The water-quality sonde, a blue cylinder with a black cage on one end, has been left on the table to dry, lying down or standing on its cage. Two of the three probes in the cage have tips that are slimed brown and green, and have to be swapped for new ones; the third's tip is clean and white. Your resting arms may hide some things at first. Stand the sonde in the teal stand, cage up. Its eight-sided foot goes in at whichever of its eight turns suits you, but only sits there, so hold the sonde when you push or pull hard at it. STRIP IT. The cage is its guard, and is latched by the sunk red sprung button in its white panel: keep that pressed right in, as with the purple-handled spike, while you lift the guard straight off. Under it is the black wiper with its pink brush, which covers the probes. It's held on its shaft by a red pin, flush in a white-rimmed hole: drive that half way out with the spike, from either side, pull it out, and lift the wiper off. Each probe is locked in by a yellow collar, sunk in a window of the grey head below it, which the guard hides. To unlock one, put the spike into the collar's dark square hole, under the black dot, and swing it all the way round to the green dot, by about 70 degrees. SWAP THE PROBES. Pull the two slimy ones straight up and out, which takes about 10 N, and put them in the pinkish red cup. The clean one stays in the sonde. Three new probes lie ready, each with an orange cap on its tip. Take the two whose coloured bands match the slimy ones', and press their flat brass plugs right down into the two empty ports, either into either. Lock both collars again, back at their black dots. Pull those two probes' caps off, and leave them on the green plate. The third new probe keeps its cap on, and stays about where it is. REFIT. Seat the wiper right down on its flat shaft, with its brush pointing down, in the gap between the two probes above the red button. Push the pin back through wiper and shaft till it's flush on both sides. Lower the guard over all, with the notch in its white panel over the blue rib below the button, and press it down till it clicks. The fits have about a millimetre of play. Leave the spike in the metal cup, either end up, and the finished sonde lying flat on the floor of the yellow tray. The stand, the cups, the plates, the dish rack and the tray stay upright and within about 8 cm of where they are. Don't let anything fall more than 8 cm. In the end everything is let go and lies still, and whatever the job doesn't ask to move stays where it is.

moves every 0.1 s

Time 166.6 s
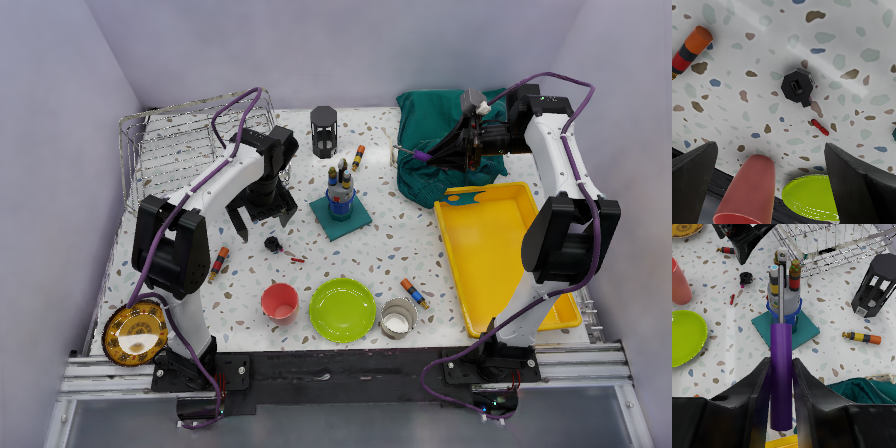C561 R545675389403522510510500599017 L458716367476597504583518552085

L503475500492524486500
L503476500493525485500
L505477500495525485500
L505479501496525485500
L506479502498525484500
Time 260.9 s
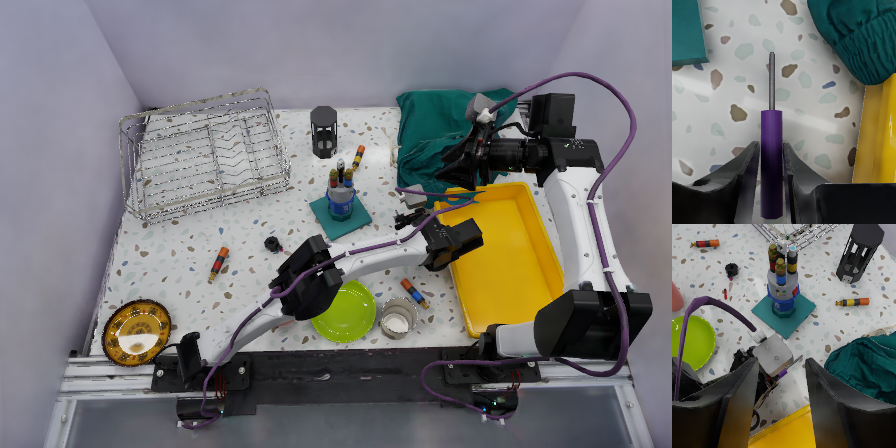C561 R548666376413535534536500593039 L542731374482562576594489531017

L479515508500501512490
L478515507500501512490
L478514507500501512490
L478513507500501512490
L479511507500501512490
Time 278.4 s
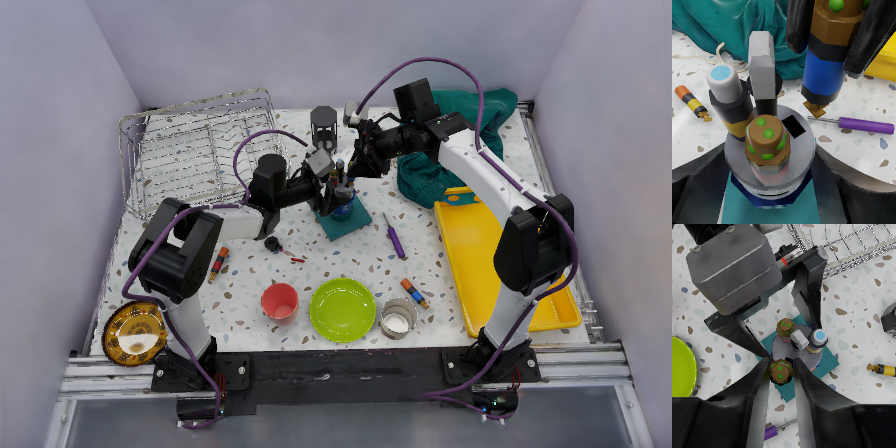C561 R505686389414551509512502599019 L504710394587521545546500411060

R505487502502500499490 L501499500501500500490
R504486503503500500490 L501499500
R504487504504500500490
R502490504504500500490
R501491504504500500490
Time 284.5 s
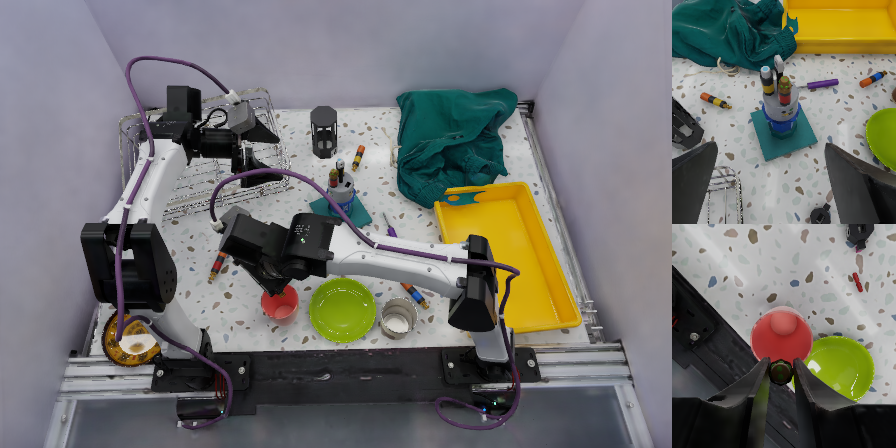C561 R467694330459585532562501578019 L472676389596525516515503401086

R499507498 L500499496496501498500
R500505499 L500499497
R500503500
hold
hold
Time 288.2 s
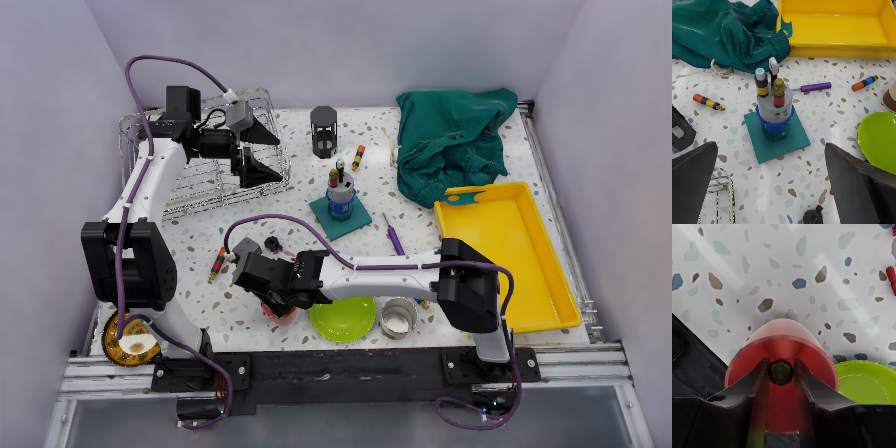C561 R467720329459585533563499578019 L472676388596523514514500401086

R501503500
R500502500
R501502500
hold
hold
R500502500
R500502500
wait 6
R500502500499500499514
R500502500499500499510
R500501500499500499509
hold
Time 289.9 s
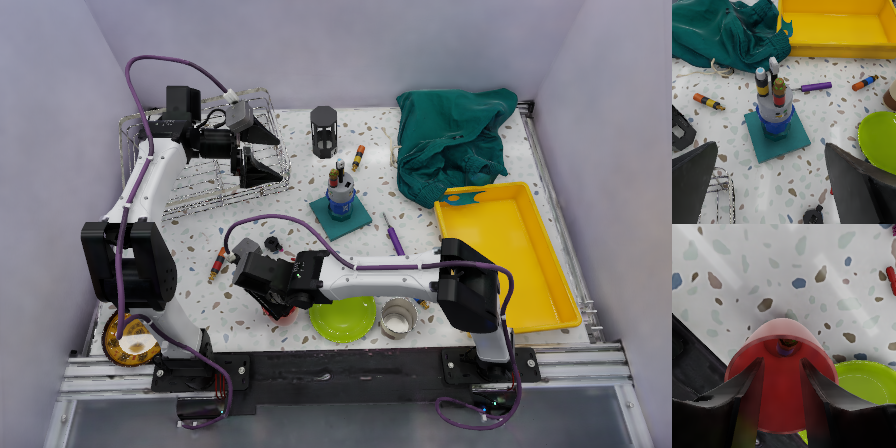C561 R467720329459585533562499578029 L472676388596524514515500401086

hold
hold
R503487500500501499500 L510510505500497506460
R505473500500501498500 L520520510499494513460
R505471500 L520521511499494513460
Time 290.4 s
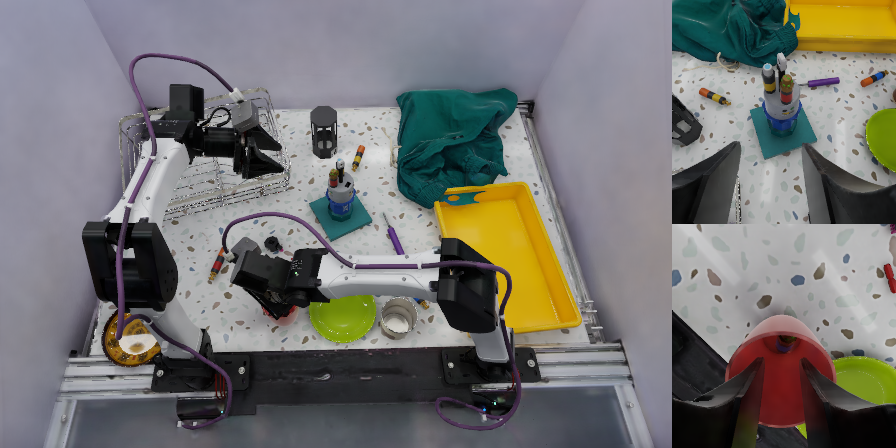C561 R467718329461586533562498578029 L474678390594529517517502401046

R506465493501500503500 L528526506497495514484
R509464485502499506500 L528531505496494515488
R510464483502498507500 L524530504496494513500
R514463491501497513500 L529532501495496514500
R519469502500497516500 L531532500495497513500
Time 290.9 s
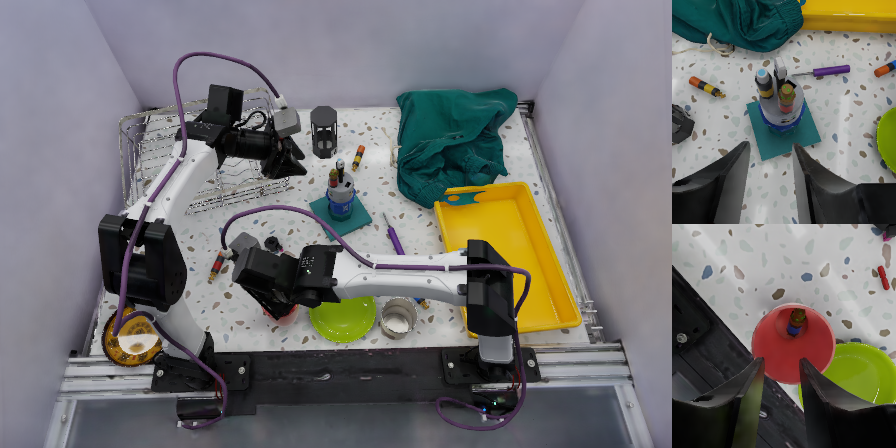C561 R470707324454583532559502580029 L485686391588544518519502402032

R519480509499498515500 L527528500496498512500
R517482521499497517500 L524519499497499508500
R515482531500497520500 L518507501500499505500
R516487532500496518500 L514500501501499503500
R517486534502496519500 L511498502501500501500
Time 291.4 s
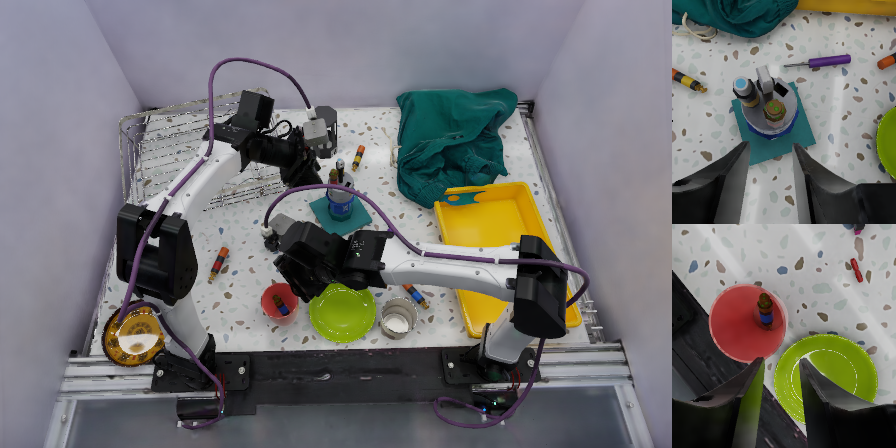C561 R481705333444577529559513580029 L492693390583553515518499402032

R514483534504495519500 L509498500
R516486534505495519500 L507498500500501499500
R518485535507495519540 L505497500
R518485536509495519540 L505496500
R518484535510494519540 L505497500
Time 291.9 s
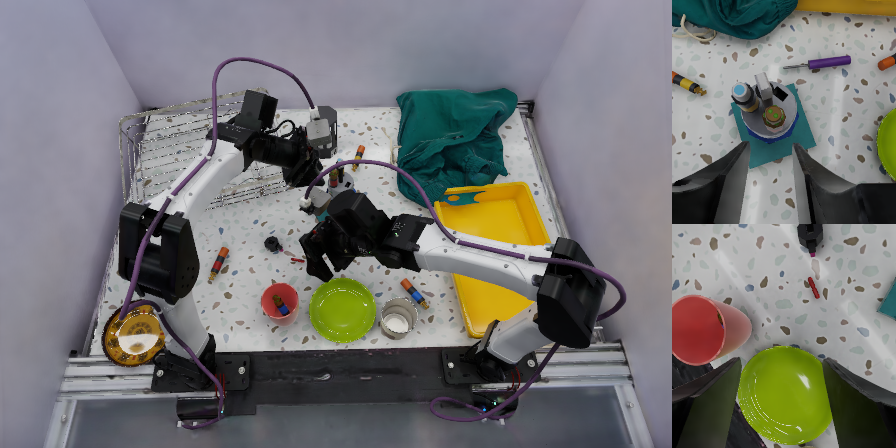C561 R490704347433567531556520580069 L493693390583553514517500402032

R518483536512494519517 L505497499
R518483536514494519513 L505497499
R519483535515494518505 L505497499
R519482535517494517500 L504497500
R519481535519494516500 L502498500
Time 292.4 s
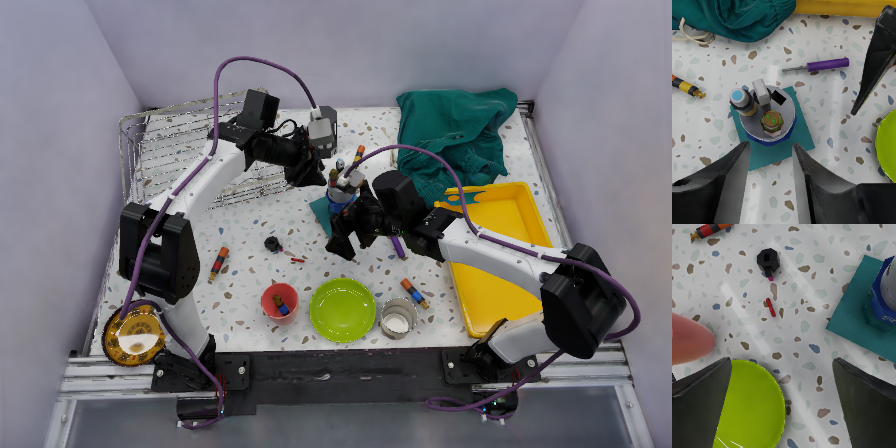C561 R500704361424555535553521582083 L494693390584553514517499401032

R520480535520494516500
R521481535522495514500
R522480535523495513500
R521482534524496512500
R521485535524497511500
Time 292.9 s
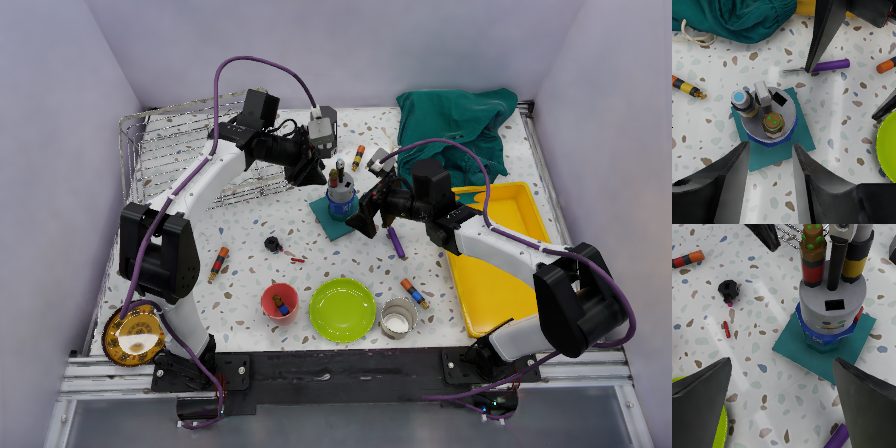C561 R511702377418535545552511585083 L494692390584553514517500401032

R519490534523498509500
R516491530521498508500
R504494521517497507500
R495497512513496506500
R489501506509496504500
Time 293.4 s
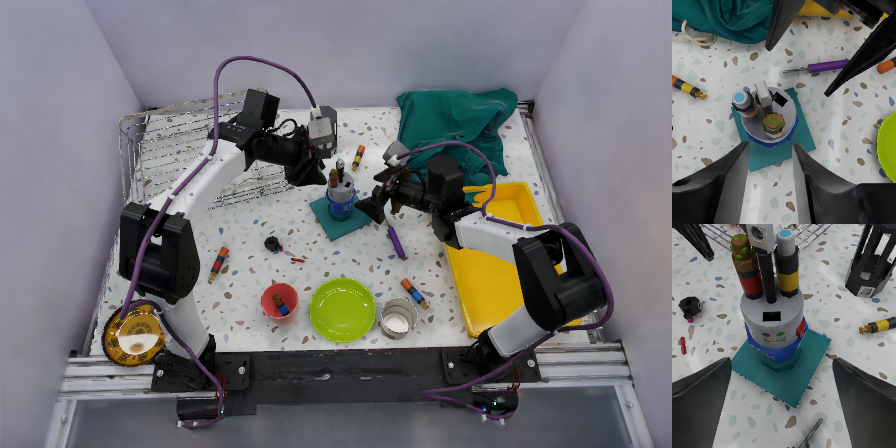C561 R515703388417523550552502585083 L494692390584553514517500401032

R490503503506496503500
R490502500505497503500
R489500499505497503500
R489498499505497503500
R490498500505497503500
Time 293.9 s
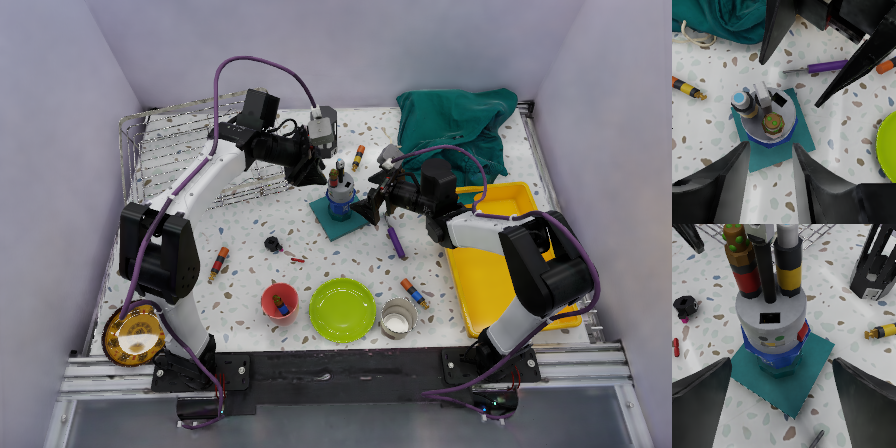C561 R512707390416523549551502586083 L495692390584553514517500401032

R491499501504498503500
R492496501504498503500
R493493500504498503500
R494489500505498504500
R495488500505498504500
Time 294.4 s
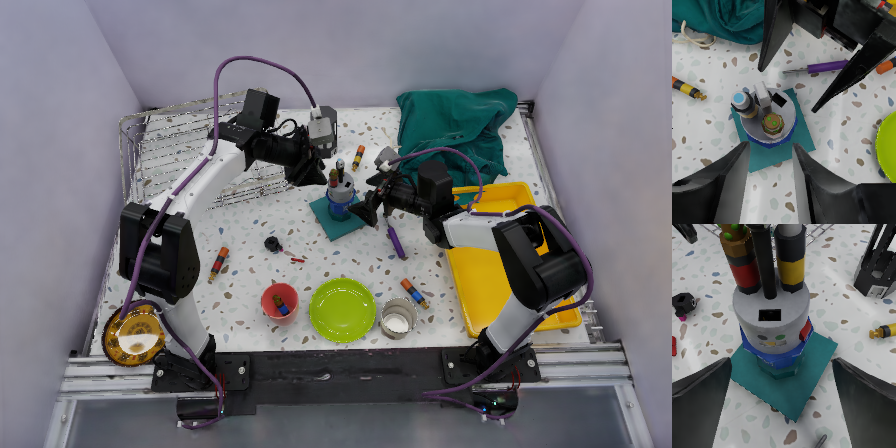C561 R511709390415523548550502587083 L495692390584553514517500401032

R495488500505498503500
R495489499504498503500
R496491498503498503500
R497493498502499502500
R498496498
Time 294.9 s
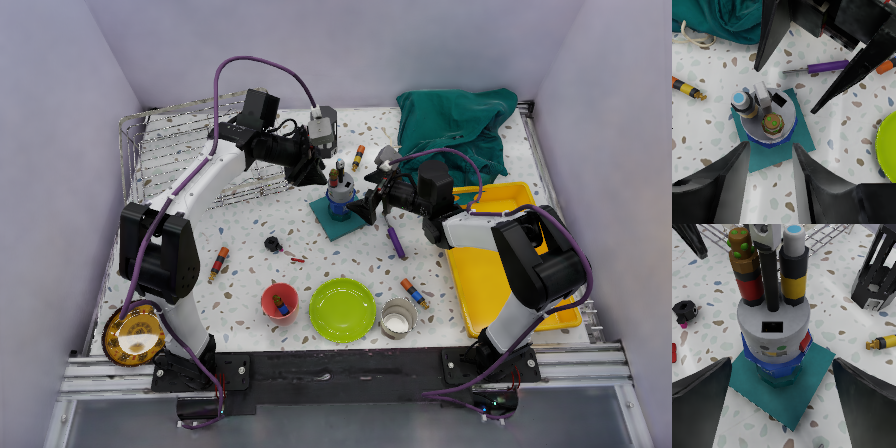C561 R510707390414519548549500587083 L495692390584553514517500401032

R499499498
hold
hold
hold
hold
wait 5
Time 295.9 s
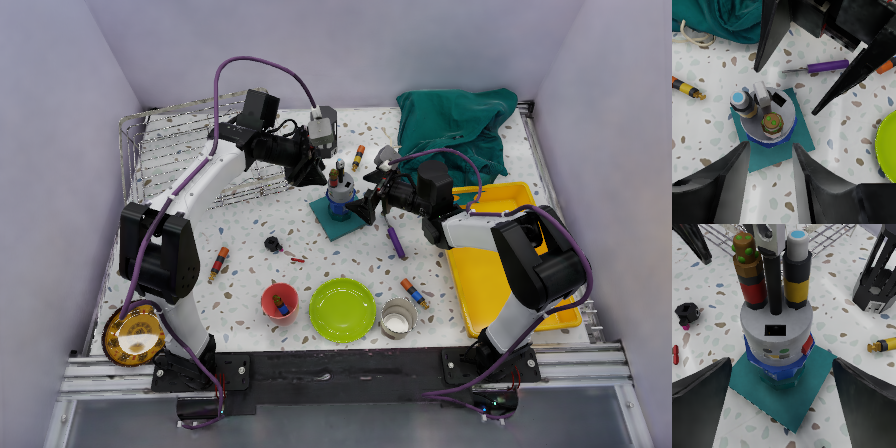C561 R510706390414518548549500587083 L495693390584553514517499401032

hold
R501502499
R501502499
R501502500
R501502500
R501502500
R501502500
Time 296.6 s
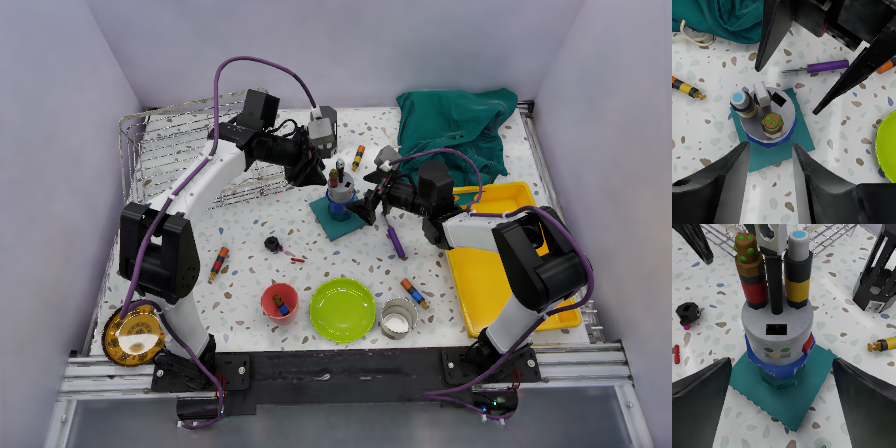C561 R510706390414518548549500587083 L495693390584553514517499401032

hold
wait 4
R494501505 L507502503501499500500
R487502509501501500500 L514504505502498499500
R487501509 L514504506
R484501512 L515507505501499500500
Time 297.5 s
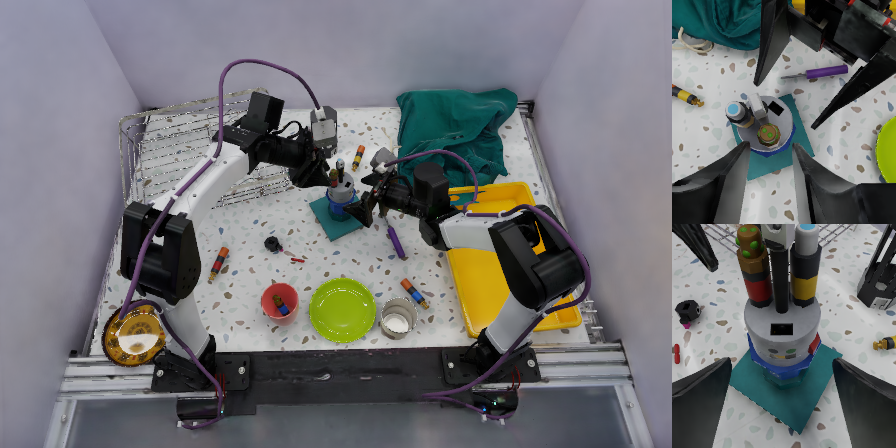C561 R508709389415520548549501587083 L498693390585551514516500401032

R484498515 L512508506
R483496517 L511511507
R486496513 L508510506500498502500
R487496511 L505509506500498502500
R488495511 L501508505499497503500
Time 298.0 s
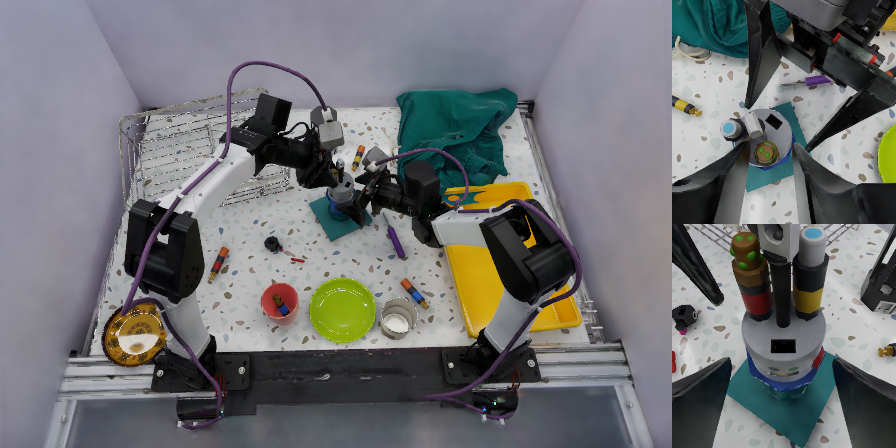C561 R505710391415521548550501587083 L501694390585550513515500401032

R486494512502500502500 L500507505499497503500
R485495512502499502500 L500507504499498503500
R485495512502499502500 L500507504499498503500
R488495511502499502500 L501506503
R490496509 L501504502
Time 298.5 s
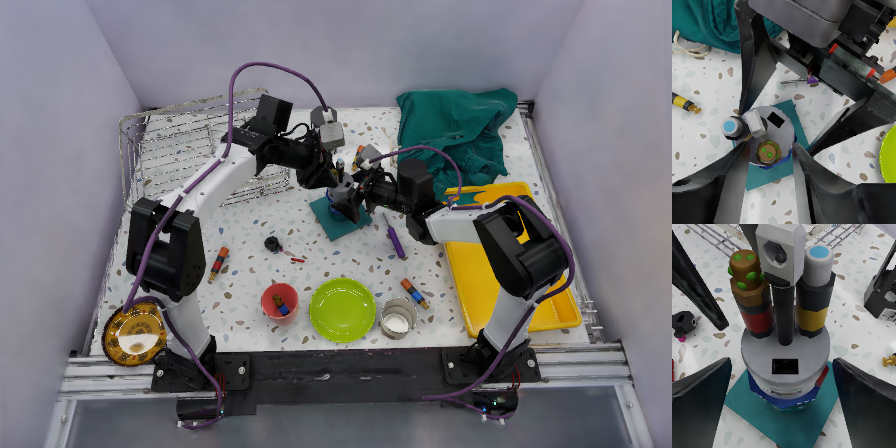C561 R502710392415521548549501587083 L500695390585552513516500401032

R492495508502500502500 L501502502
R493495508502500502500 L500501502
R493494508503500502500 L500501502
R494494508503500502500 L500499502
R494494507503500502500 L500497501
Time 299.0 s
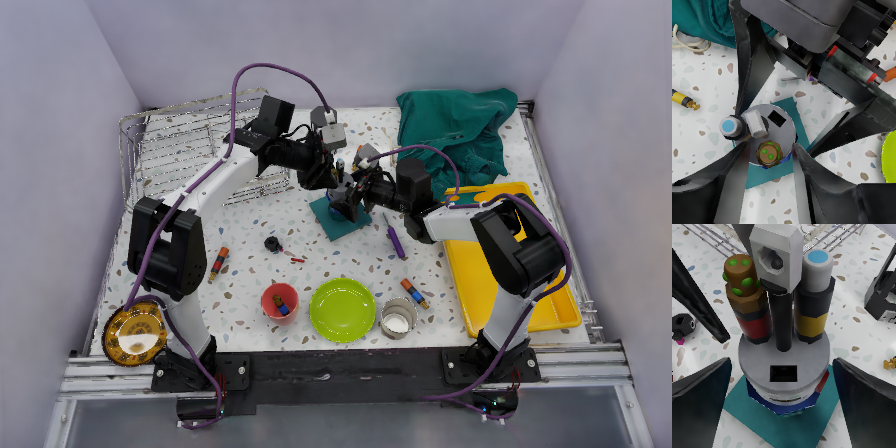C561 R501710393415521548549501587083 L501697390583553514517499401032

R496494505502500502500 L500496501
R498494503 L501496501
R499496502 L501497500
hold
hold
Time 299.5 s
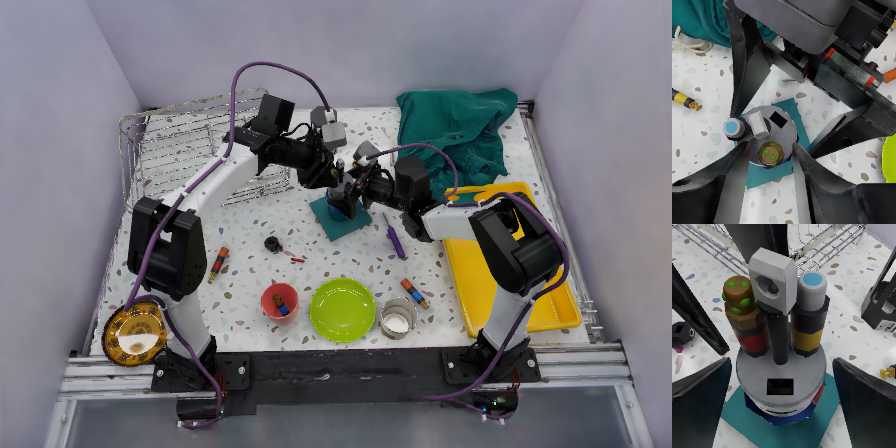C561 R500708395414518548549500587083 L501696391584553514517500401032

hold
hold
hold
R501501500500500499460 L500499500500500499468
R501501500500500499460 L500499500500500499468
R501501500500500499460 L500500500500500499479
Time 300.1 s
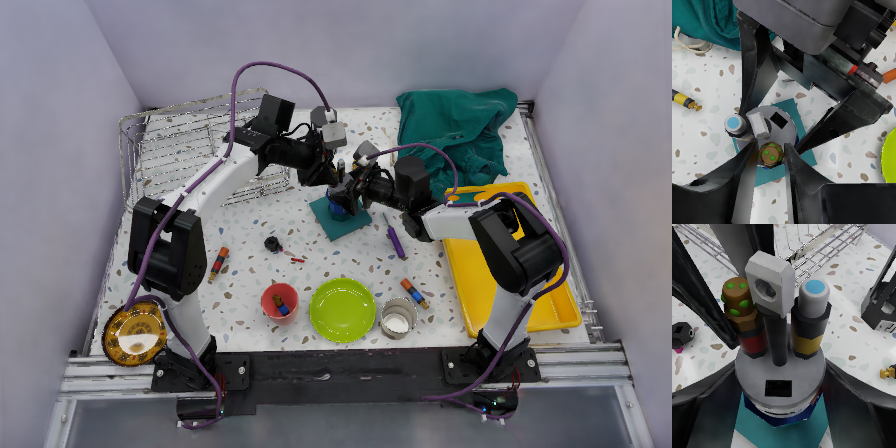C561 R500708395414518548549500587060 L501696391584553514517500401019

R501501499500499500460 L500500500500500499482
R501501499500499500460 L500500500500500499482
R501501499500499500460 L500500500500500499482
R502508497497500498490 L500494499501501499490
R503516495495500497490 L501487499502501498490
R504521493493500496490 L502482499503502497490
R505525492492500495490 L502475500504502496490
R505524492492500495490 L503469500505502495490
R505523492492500495490 L504463500506502494490
R505524493492500495490 L504457501507503493490
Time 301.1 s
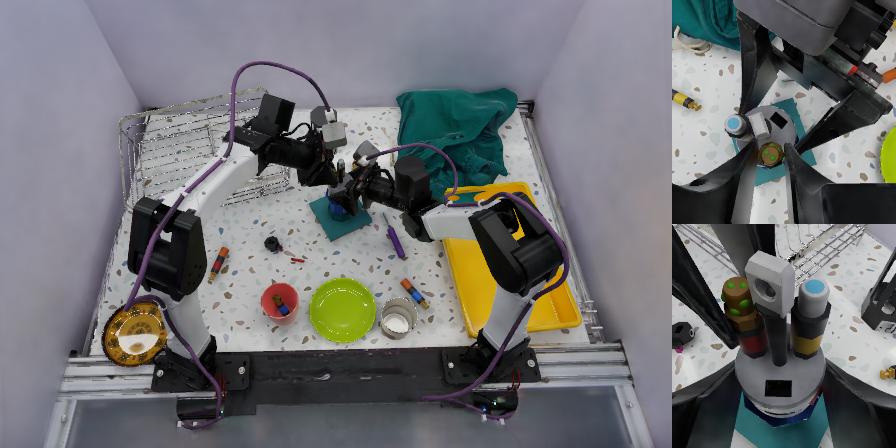C561 R500708395414518548549500587060 L501696391584553514517499401019

R505524493492500495490 L505452502508503493490
R505524493492500495490 L505454502508503493490
R505524492492500495490 L506461501509503493490
R504516494495500497490 L501469499507503495490
R502511496497500498490 L497477495503502497490
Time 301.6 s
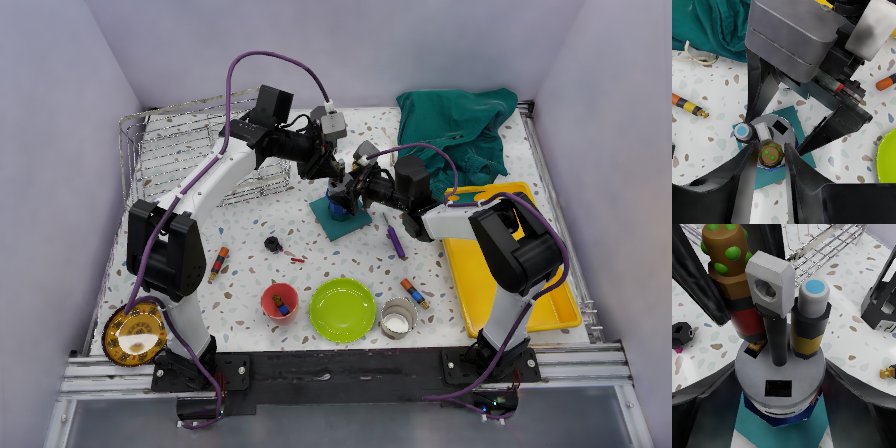C561 R500708395414518548549500587060 L501689391585551515517501401019

R501506497498500499490 L495479494502501499490
R501503498499499499490 L494481492501501500490
R500500499500499500490 L494482491
R500498500501499500490 L493483492501501500490
R500497500 L493483492
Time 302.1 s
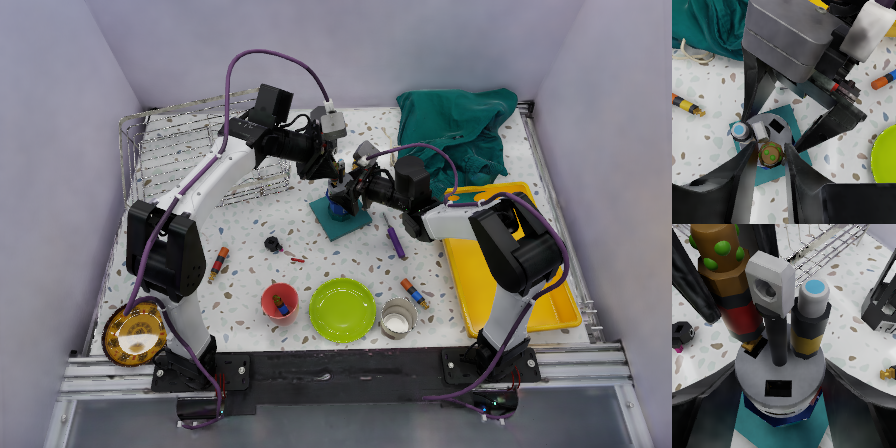C561 R499708394414518548549500587060 L501689390584552513516499401019

R500499500 L491481492501501500490
R501500500 L490479493501501501490
L490477497
L491479499504500500490
L492484499504500500490
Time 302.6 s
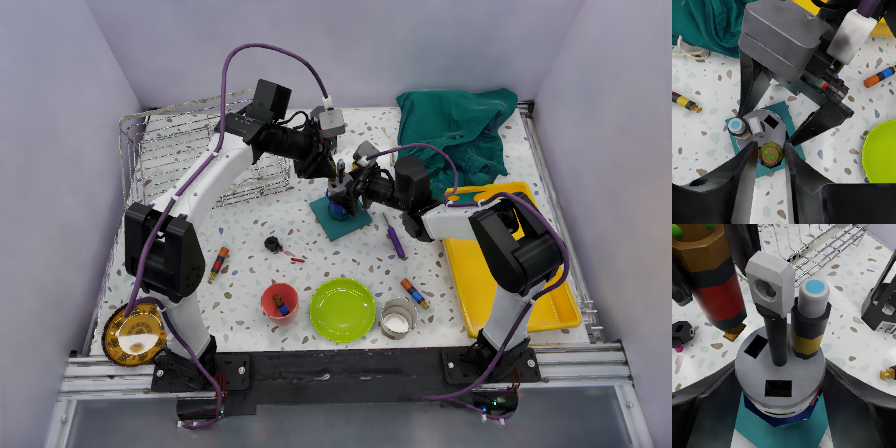C561 R499708394414518548549500587060 L500687389584553512517497401019

L493487498503500500490
L493487498503500500490
L493487499504500499490
L494487500504500499490
L496489501504501499490
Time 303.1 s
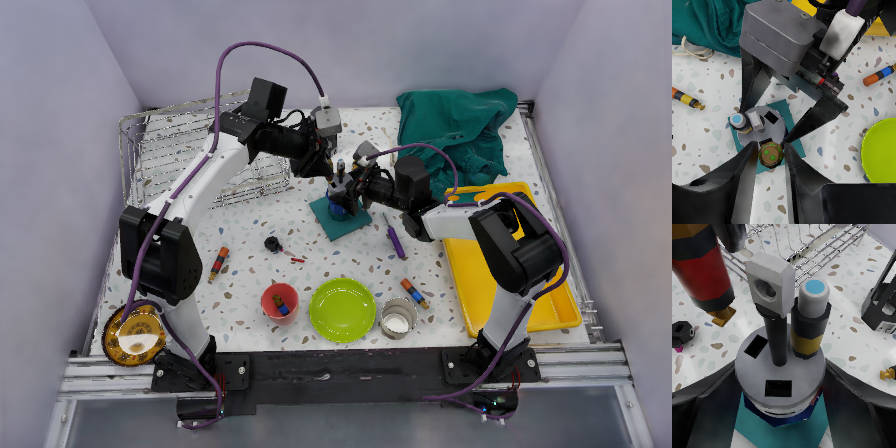C561 R499708394414518548549500587060 L498684388584553514517499401019

L499495500
hold
L501503500
L502503500
L502503500
